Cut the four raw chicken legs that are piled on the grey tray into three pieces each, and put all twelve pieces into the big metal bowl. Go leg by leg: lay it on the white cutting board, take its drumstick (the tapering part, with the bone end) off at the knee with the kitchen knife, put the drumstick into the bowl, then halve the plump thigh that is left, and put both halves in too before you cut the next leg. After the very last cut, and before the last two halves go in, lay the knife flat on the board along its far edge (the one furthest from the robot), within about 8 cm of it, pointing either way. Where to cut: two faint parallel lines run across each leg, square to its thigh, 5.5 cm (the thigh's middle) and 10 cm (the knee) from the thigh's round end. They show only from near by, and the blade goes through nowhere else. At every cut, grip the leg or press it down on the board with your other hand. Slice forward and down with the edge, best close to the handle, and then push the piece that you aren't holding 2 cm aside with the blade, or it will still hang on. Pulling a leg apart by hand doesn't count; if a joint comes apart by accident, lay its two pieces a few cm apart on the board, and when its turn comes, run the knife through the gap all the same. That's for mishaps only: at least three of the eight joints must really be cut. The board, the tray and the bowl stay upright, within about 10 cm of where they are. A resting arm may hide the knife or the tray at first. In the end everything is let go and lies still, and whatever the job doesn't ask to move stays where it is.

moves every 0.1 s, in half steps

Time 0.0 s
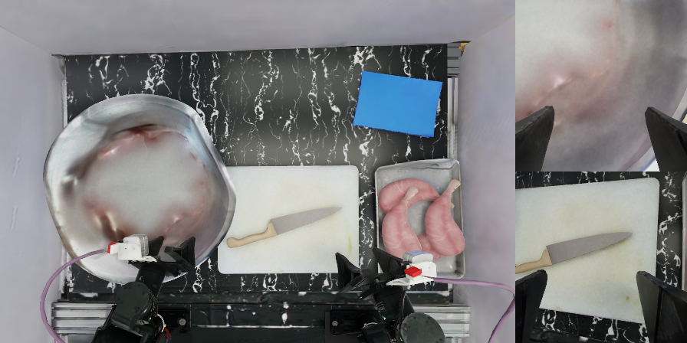C592 R555660205480560578597526505088 L449685206515562577594468508088

R484508499499486497460 L497496498508508510476
R465518498502474494460 L493492493515514517476
R447528496502458489469 L488488489523522527482
R433534499503448488500 L487476491531526533500
R427528502508442488500 L485468497536530536500
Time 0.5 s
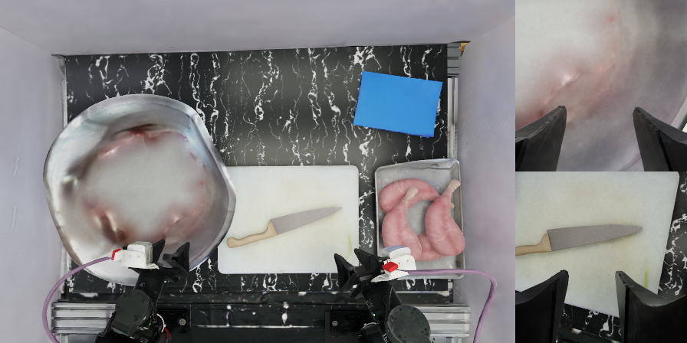C592 R549665203471564572596521520047 L447685203516559579597477497065

R426522506509440489500 L484468502538530540500
R422522506511438491500 L484470502538530540500
R422520506511436491500 L486470500537530541500
R420522505513436492500 L486466500540532541500
R421522503513436492500 L487464501540532541500
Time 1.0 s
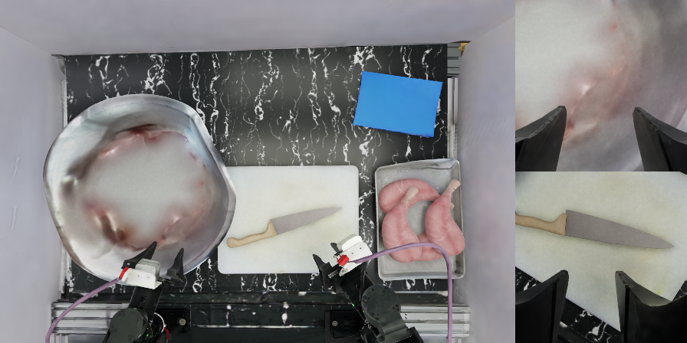C592 R537672203453566558585515551047 L444682201519548586597501478065

R422522501513436492500 L488466499538532540500
R421522500513436492500 L491466499538534540500
R421522500512436493500 L494468498537536539500
R420516502513436494500 L491468499537536539500
R418508504514434497500 L494468498537536539500
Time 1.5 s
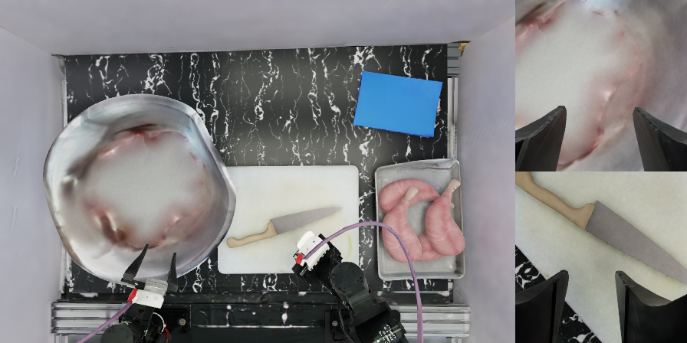C592 R526682200442572537563511577047 L441679199525537590589527464065

R415498509516434498500 L498468496537536539500
R412494509517434499500 L499470494538538540500
R413496507517434499500 L500468493537538541500
R417502502514434500500 L498470492536538540500
R418506501513434499500 L504472491535540542500
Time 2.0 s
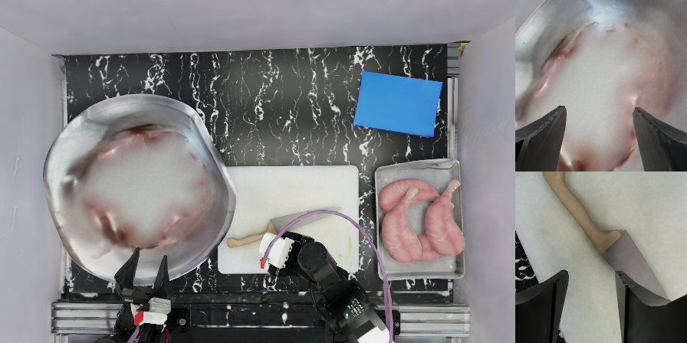C592 R513687201436575518532505595047 L438674198533524591574553459065

R420510497509434497500 L506478487533542541500
R426512492507436497500 L508488484528542540500
R444504490506450499500 L514492486522536532500
R456504487503456499500 L517490485520536528500
R461502486503460499500 L522492486517534525500
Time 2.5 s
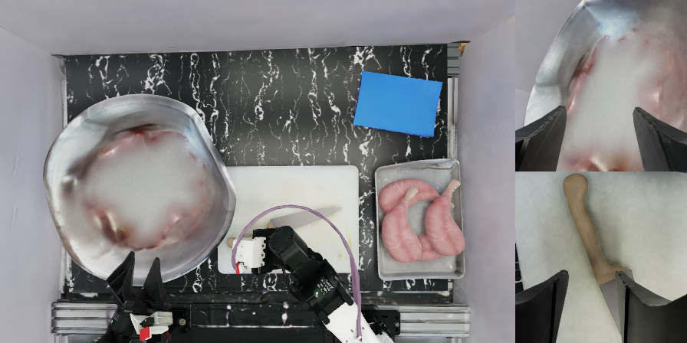C592 R503692201437577501503501600047 L436671197542518589556572459065

R459504490500462500500 L514492486518530524500
R463506487500466500500 L512492489516526520500
R470504487500470500500 L515494488513526516500
R473500487499472502500 L516496491510522514500
R473496490499474502500 L516498491508520513500
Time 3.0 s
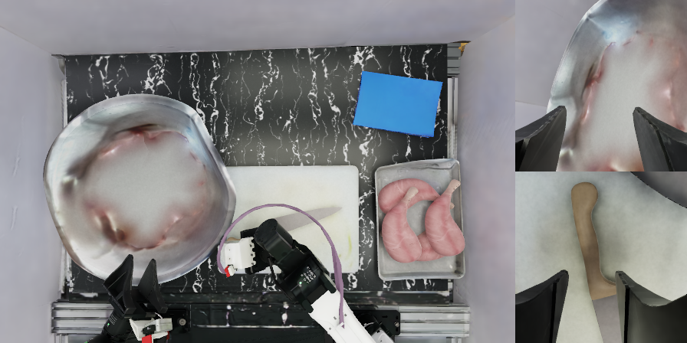C592 R499696201440580492488501599047 L436669195548516586544580460065

R473498490498476503500 L514500490507518512500
R474500488496476502500 L510500492508516510500
R476498486496478502500 L507500493506514509500
R479494488498484503500 L510500492504514505500
R483490486497488505500 L512502493502512504500
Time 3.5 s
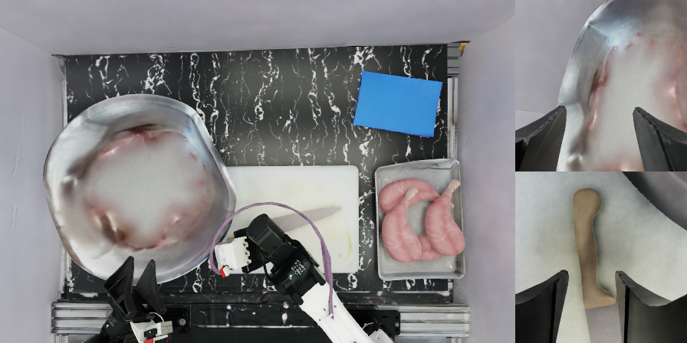C592 R496698201442581487479500598047 L436668195552515584538584462065

R486486488497490505500 L511504495499510502500
R488486489497492505500 L511504495499508502500
R488486489497492505500 L509504497498508499500
R486486488497494505500 L507502497
R487488491497494505500 L504502498
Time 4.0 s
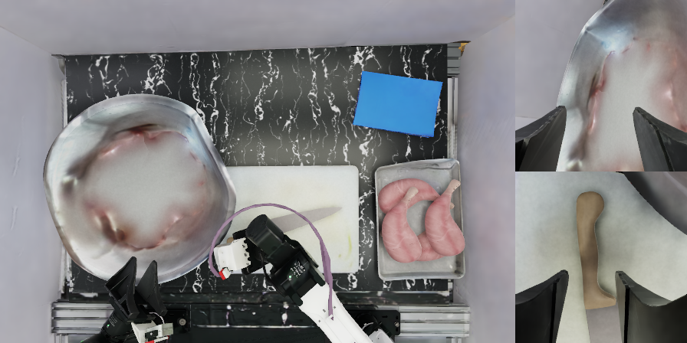C592 R496697200442580486477500597047 L437669194555515582536584460065

R490492493498496503500
R496496495
hold
hold
hold
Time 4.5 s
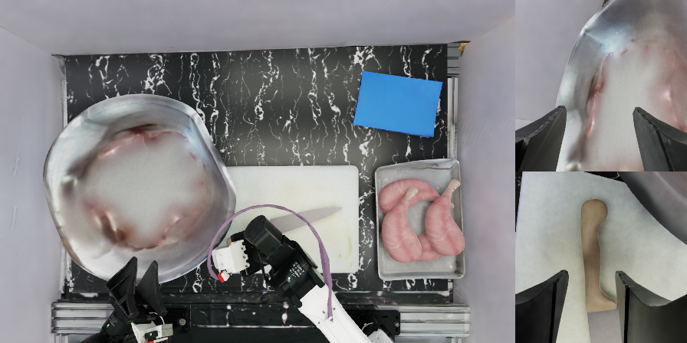C592 R495696199441579484475501597047 L437669194556515582536584460065

hold
R492518497500498500500
R484532492500494500500
R481550492
R484560495
R493560500
R499558502
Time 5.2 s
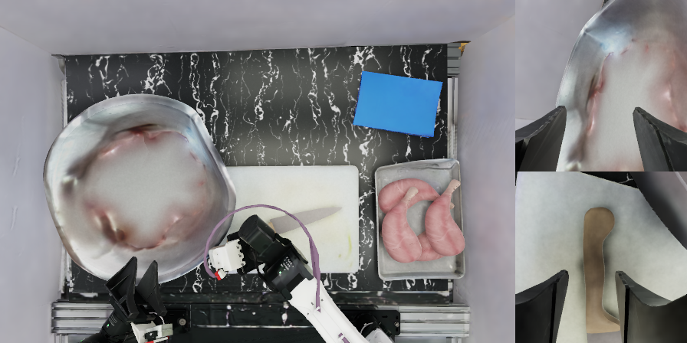C592 R492704197442580481473503596047 L437669194556515582536584460065

R498548503
R498542503
R499534504
R501530503
R502522501
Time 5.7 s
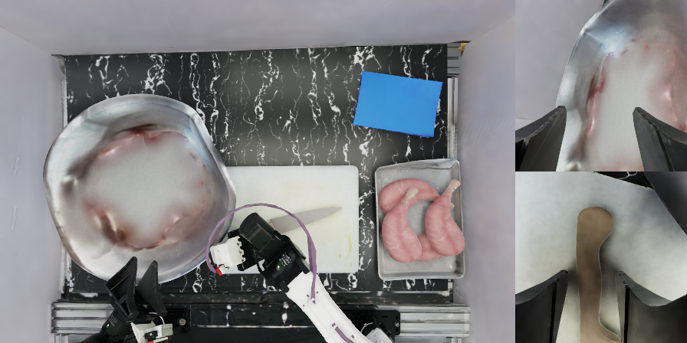C592 R492709198442579482473502596047 L437669194556515582536584460065

R503518499
R503514499500500500460
R504514498500500500460
R505514496500500500465
R506514499500500500476
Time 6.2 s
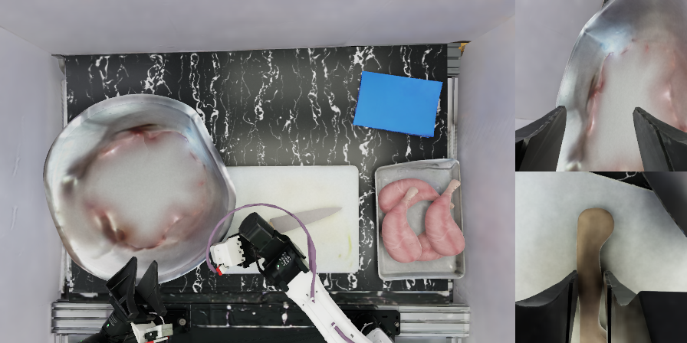C592 R491709198441579482472501596024 L437669194556515582536584460065

R506514499500500500476
R506514499501500498476
R515508488499492497490
R524502478501484496490
R534500467501474496490
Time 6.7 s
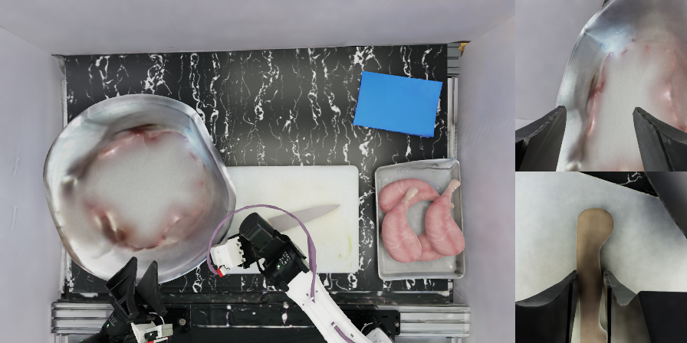C592 R491709198440578481469500595024 L437669194556515582536584460065

R542498458499468494490
R550498449497466493490
R556500444496466492490
R559504443495468489490
R559508443493470488490
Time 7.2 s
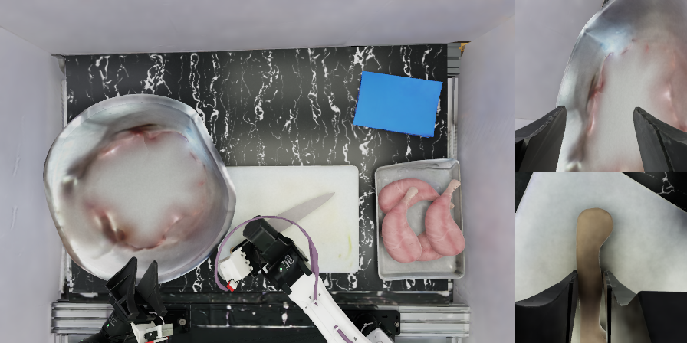C592 R494709193443577472450494587024 L437669194556515582536584460065

R551508452492480487490
R547508462490488486490
R544508467488494485527
R542508470488498485527
R542508470487500484525
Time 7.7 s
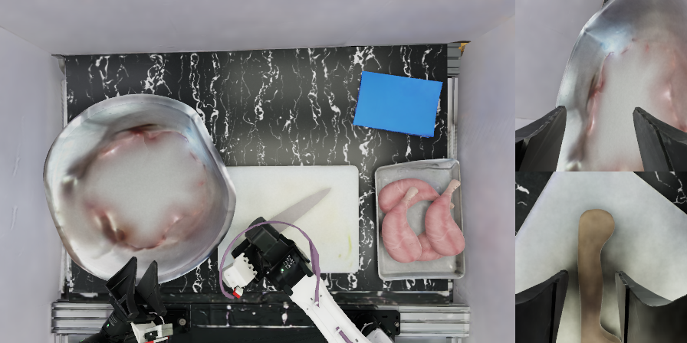C592 R495709191444576468443492582048 L437669194555515582536584460065

R540510472488502482500
R539510473489502483500
R532508478491502484500
R528508483493502486500
R517506485504502476500
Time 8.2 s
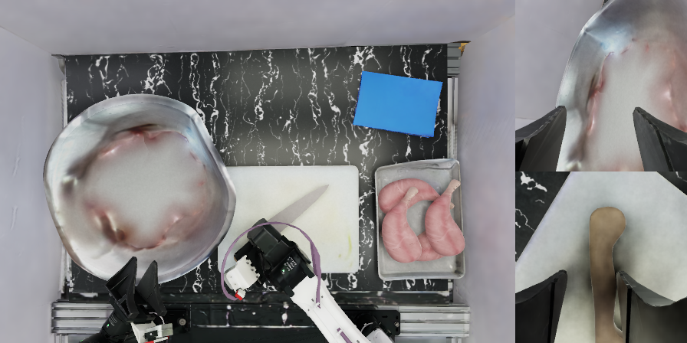C592 R497709188447577465443497582049 L437669194555515582536584460065

R506502487513502466500
R499500487522504452500
R493498486526506446500
R484494492531508446500
R479490506535510451500
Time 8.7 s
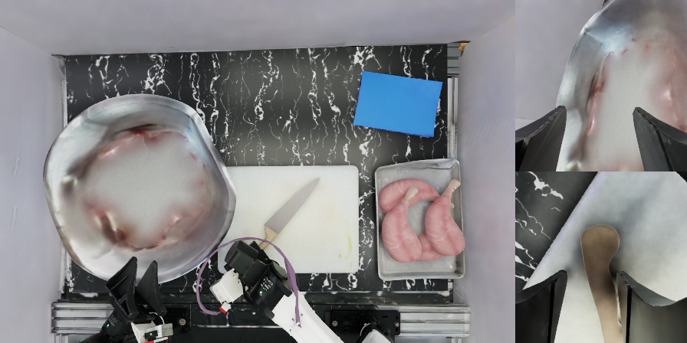C592 R496710183470592474440503580050 L437669194555515582536584460065

R485488516528512466500
R484486521527512470500
R484482521527512474500
R476480518527510474500
R476480515523508484500
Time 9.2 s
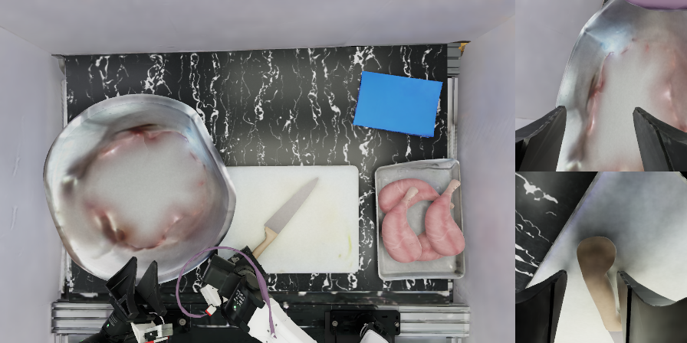C592 R495710182490598486441505581050 L437669194555515582536584460065

R474480514523506484500
R476480515524508482500
R470478516524508482500
R472482513519506489500
R481482514515506496500
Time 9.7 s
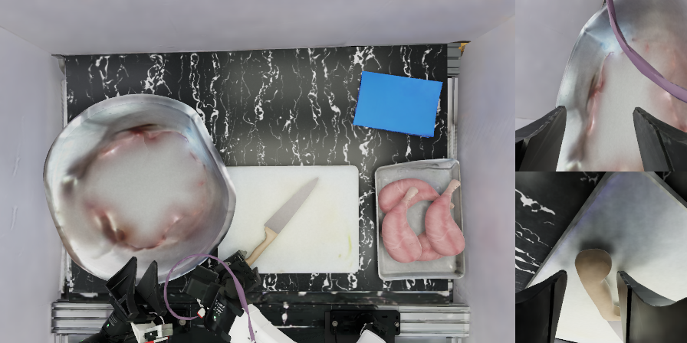C592 R494709181502600494442506581050 L437669194555515582536584460065

R486482517512508501500
R482482519511508505500
R478482519510506507500
R475482519509506508500
R477484516507504507500
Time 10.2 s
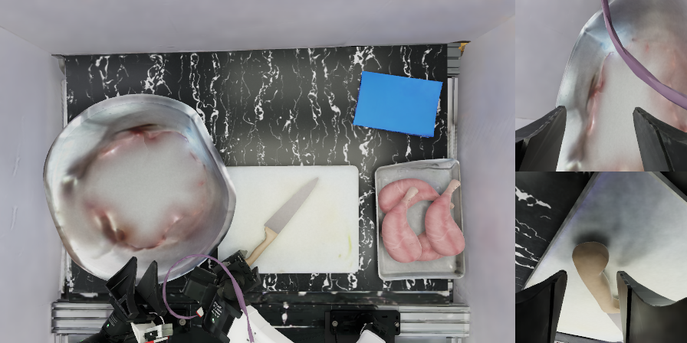C592 R493708183503600497443504582050 L437669194555515582536584460065

R483492511504504505500
R494500506
R499504502
hold
hold
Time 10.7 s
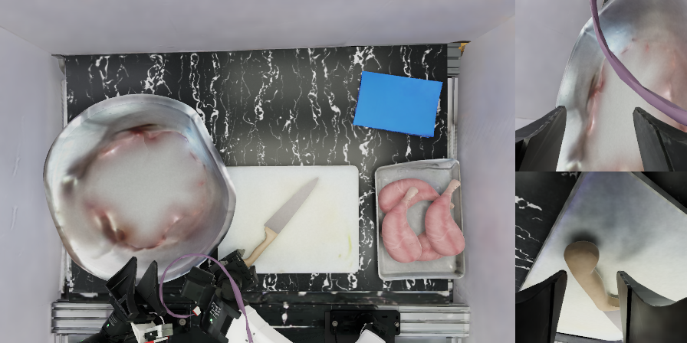C592 R492707184502600498444502583050 L437669194555515582536584460065

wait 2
R494500494502486501500
R493500488502474501500
R491500484500462500500
R490502479500452500500
R495502482500460500500
R500506486500470500500
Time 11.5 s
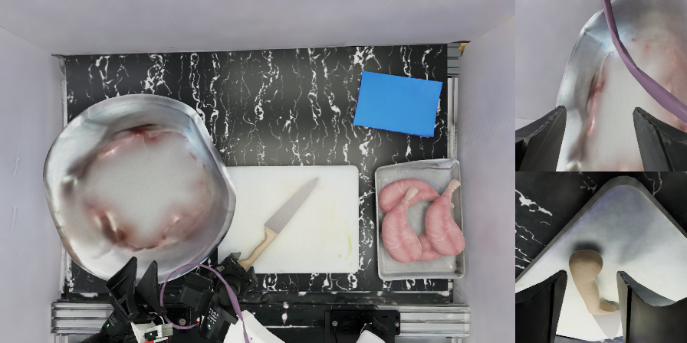C592 R490708182503600498431503573050 L437669194555515582536584460065

R503508492499480502500
R502512494501484503500
R500510493501486503500
R500504493501488503500
R499498494501490503500
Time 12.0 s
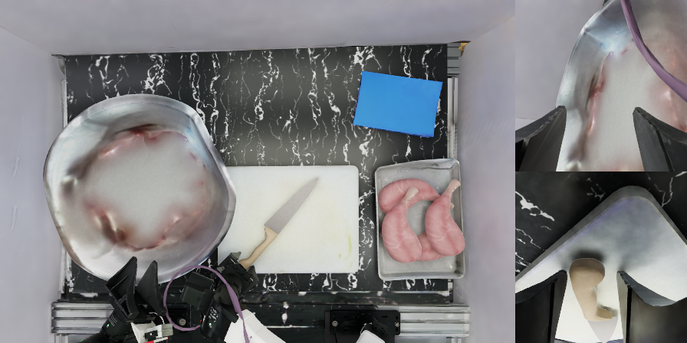C592 R490710181503600498428503569050 L437669194555515582536584460065

R499498494501492503500
R502498494501492503500
R502498494501492503500
R502496494501494503500
R498490496
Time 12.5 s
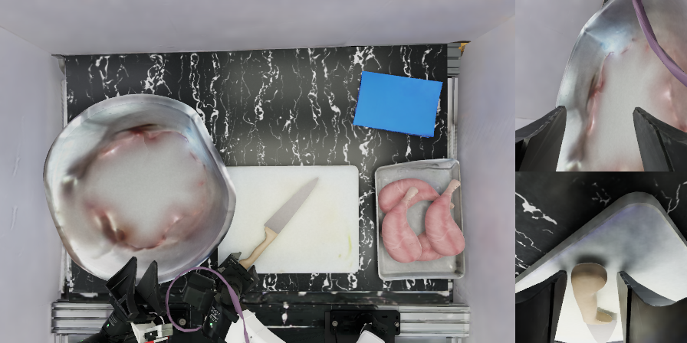C592 R491711181503600498426503567050 L437669194555515582536584460065

R497490498
R498490499
R498494499
hold
hold
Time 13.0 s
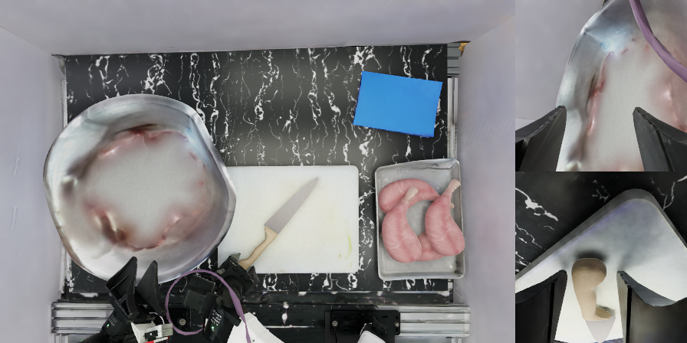C592 R490709181501600499425501566050 L437669194555515582536584460065

hold
hold
R503506499498500499484
R504508501498500499484
R504508501498500499460
R503508499498500499465
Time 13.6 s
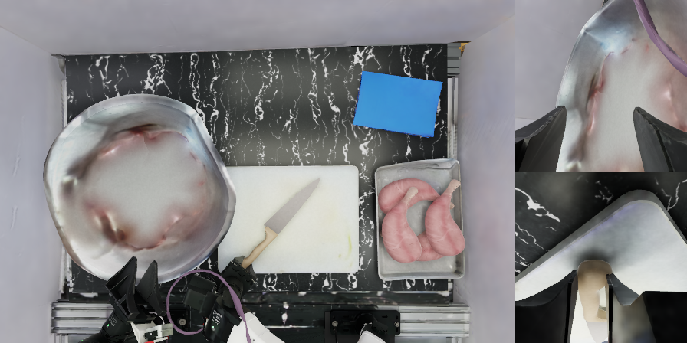C592 R491710181502600499425502566026 L437669194555515582536584460065

R501504503500500500474
R501504503500500500476
R501504503500500500476
R502504501500500500476
R499482502
R499458502
R498430506
R497400512
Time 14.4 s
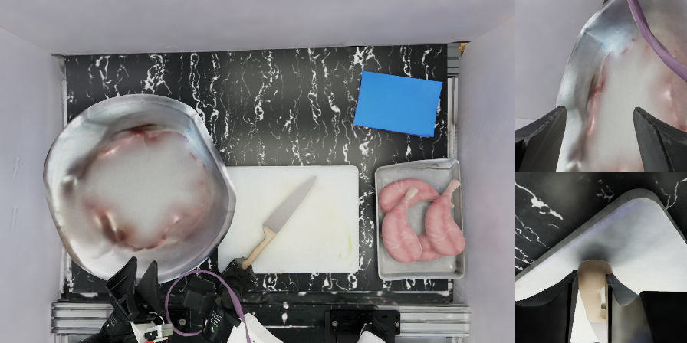C592 R490707180501600498425502566025 L437669194555515582536584460065

R497398515
R508410524502514501490
R519424529497526501490
R524438547496542502490
R524444561496554507490
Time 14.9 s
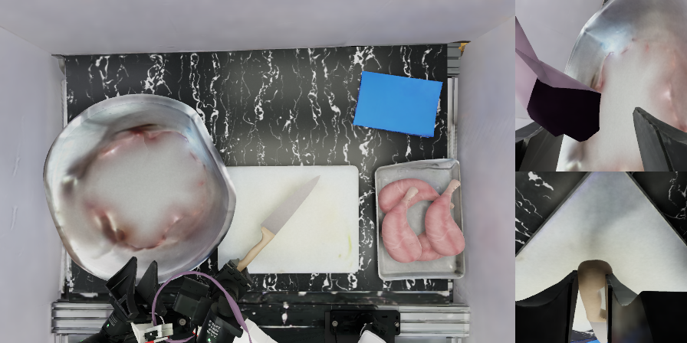C592 R488695185496600497431499572025 L437669194555515582536584460065

R524456569494560506490
R524466569492562504490
R521474567492564504490
R519486565491564503490
R520492564488564504490 L519500500504504505500
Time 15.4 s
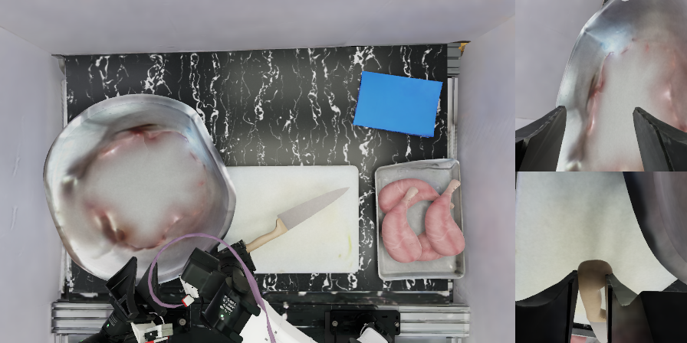C592 R490687198487599498459497591025 L437669194555515582536584460065

R517490564488564504490 L539502499508510510500
R516488563489562505490 L566506498516518515500
R516488559489558505490 L578504501521520519500
R515492543489548502490 L559498508524512518500
R513494535489542502490 L555490515527508520500
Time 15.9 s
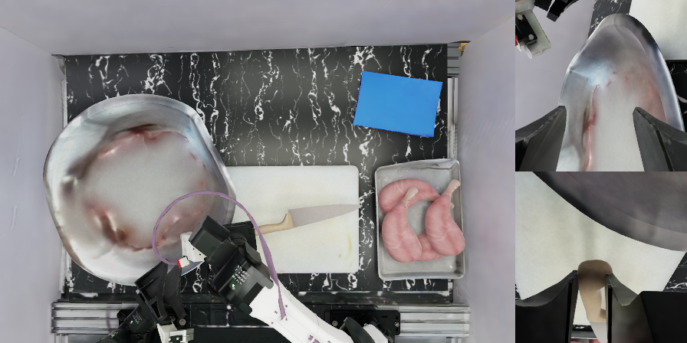C592 R492684210480598499489498599025 L453673191569517570521589459065

R513496530489540502490 L554484519532506521500
R512498525490534501490 L553484518530506520500
R511500519491526499490 L562482515533510519500
R509504511492518497490 L563472518538508515500
R509508504493512496490 L560468518537508513500
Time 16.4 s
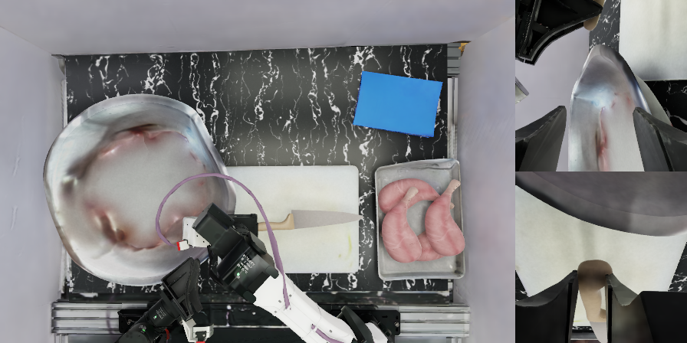C592 R492683213478598499501501600025 L466677191575522563502594466065

R509508501495510497490 L572468514538514511500
R508506503495510497490 L574460515541516510500
R507506504495510497490 L570454513540516505500
R507506504497508498490 L580454510542520506500
R506506506497506498490 L584448510543522504500
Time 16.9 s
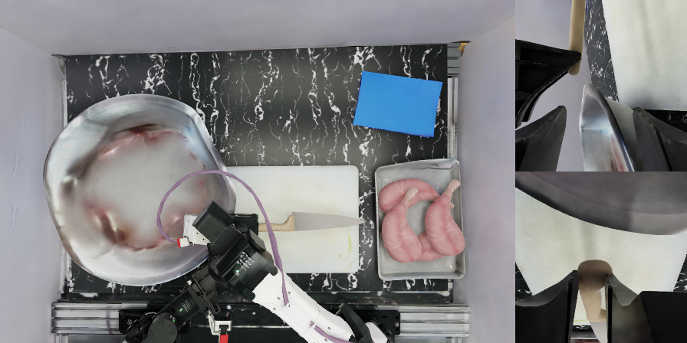C592 R493684213479598498505503600025 L480683192579528554483595476065

R505502503 L579440511540520500500
L586440519540520498500
L592432527540520493500
L583432526537516491500
L586442530530512487500
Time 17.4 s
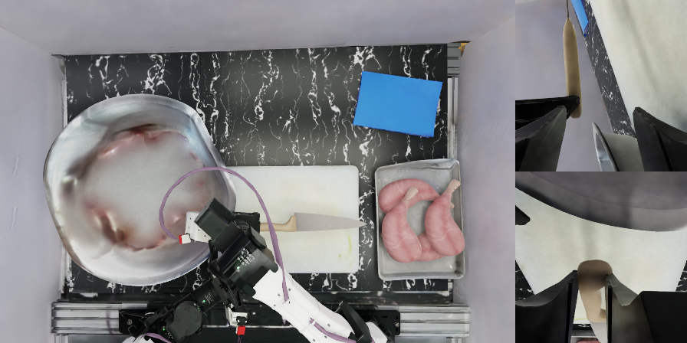C592 R494684213480598498507504600025 L493687194582532547470595488065

L584444532527508482500
L577448532522504481500
L571454535519502482500
L560448533518500481500
L557450533518500481500
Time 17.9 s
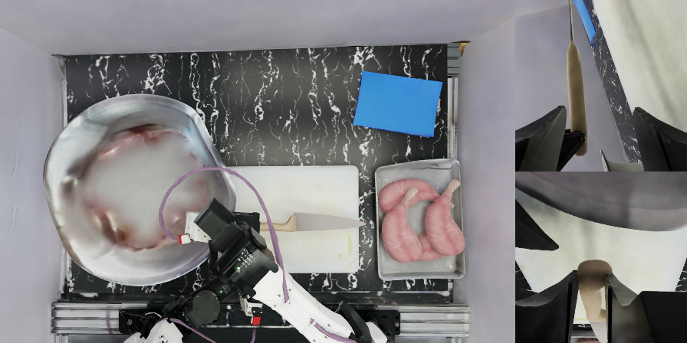C592 R494684213480598498507504600025 L503689199583530546470595493065

L553456528517500482500
L546460521515500484500
L543458519513502484500
L538456518513502484500
L537456517513502484500
